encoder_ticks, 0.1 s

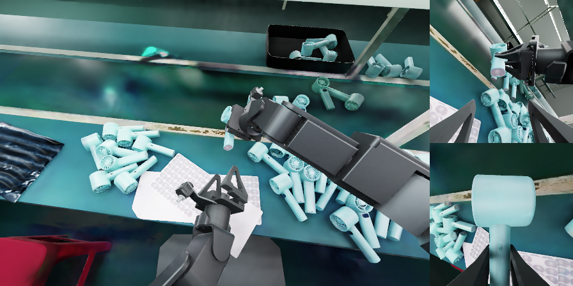R joints -35 20 58 -100 -87 -65 36, 539 -21 158, 33 42 -84, -16 -86 -49, 22. L joints -18 -8 -47 112 54 30 22, 387 0 183, 96 -21 -18, 1 -61 79, 65. Torso joints 39. Base. Camera 217 26 636, 50 0 -87, 0 -100 0
1651,2272,2707,908,1057,1313,2454,22,1839,1955,1516,3322,2660,2388,2298,65,39,0,0,2048

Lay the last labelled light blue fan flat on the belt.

1606,2272,2759,972,1074,1349,2472,0,1792,1933,1501,3354,2647,2388,2318,66,39,0,0,2048
